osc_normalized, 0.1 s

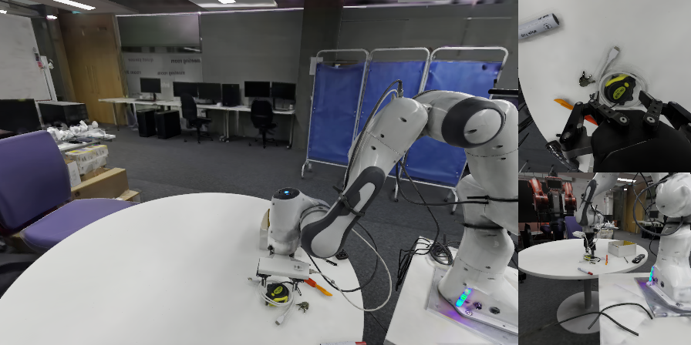R 462 360 46, -1 0 -100, 86 51 -1, 88. Camera 147 882 681, 58 -73 -37, -77 -63 4

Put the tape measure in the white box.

[0.000, 0.000, -0.019, 0.000, 0.000, 0.000, -1.00]
